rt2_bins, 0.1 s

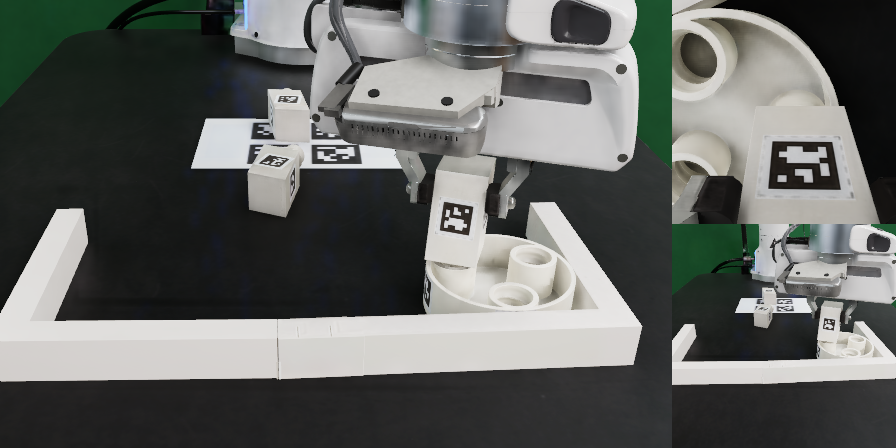R 589 62 81, -1 0 -100, -41 -91 0, 34. Camera 1060 -76 312, -88 10 -47, 11 99 2

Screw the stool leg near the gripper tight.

0 128 128 128 127 128 89 178
